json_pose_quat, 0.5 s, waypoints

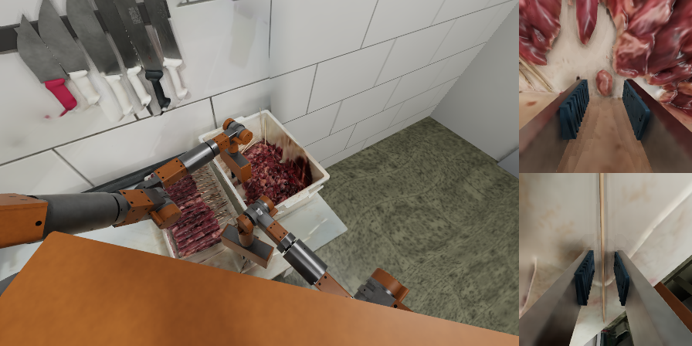R 268 88 28, 0 0 -100, -28 -96 0, 21. L 566 206 51, -1 -1 -100, -66 -75 2, 35. Base. Head 12 54. Camera 60 11 831, 57 11 -81, 20 -98 1
{"right": {"position": [0.268, 0.088, 0.028], "rotation": [0.002, -0.990, 0.142, 0.002], "gripper": 0.021}, "left": {"position": [0.566, 0.206, 0.051], "rotation": [0.007, 0.936, -0.352, -0.004], "gripper": 0.035}, "base": [0.000, 0.000, 0.000], "head": [0.210, 0.942]}

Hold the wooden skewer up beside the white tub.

{"right": {"position": [0.270, 0.089, 0.012], "rotation": [0.001, -0.990, 0.138, 0.004]}, "left": {"gripper": 0.033}, "head": [0.209, 0.942]}
